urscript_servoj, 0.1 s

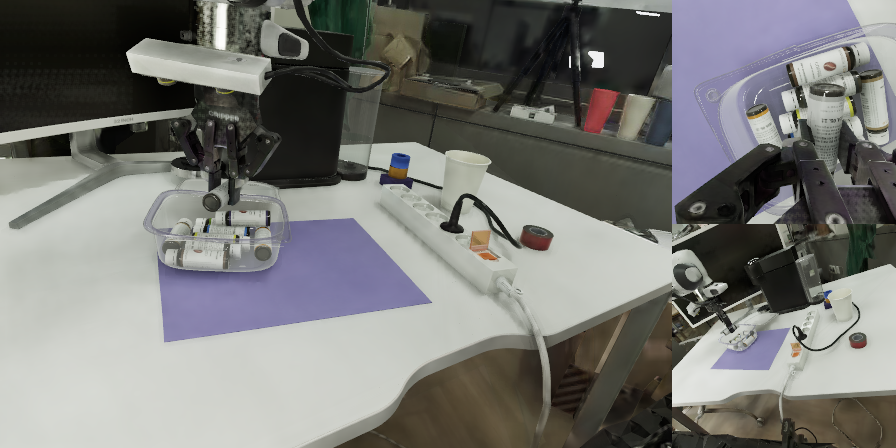R joints 12 29 -1 -118 5 148 48, 581 106 99, 0 2 -100, 67 74 1, 23. Camera 64 259 316, 76 -49 -42, -48 -87 12
servoj([0.2071, 0.5129, -0.0248, -2.0609, 0.0831, 2.5745, 0.8383])
rq_move(188)

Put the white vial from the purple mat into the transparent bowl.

servoj([0.2455, 0.5456, -0.0360, -2.0079, 0.0637, 2.5465, 0.8919])
rq_move(255)
